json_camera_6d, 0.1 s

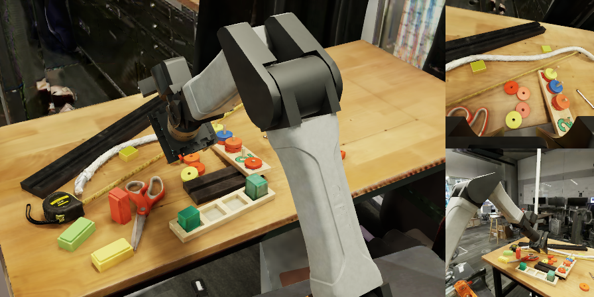R -62 10 1026, -12 12 99, 90 -40 16, 50. Camera 669, 0 -83 -57
{"arm": {"position": [-0.062, 0.010, 1.026], "rotation": [-0.414, -0.908, 0.062, 0.903, -0.401, 0.155], "gripper": 0.050}}

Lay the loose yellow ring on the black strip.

{"arm": {"position": [-0.060, 0.020, 1.027], "rotation": [-0.423, -0.902, 0.084, 0.900, -0.408, 0.155], "gripper": 0.049}}
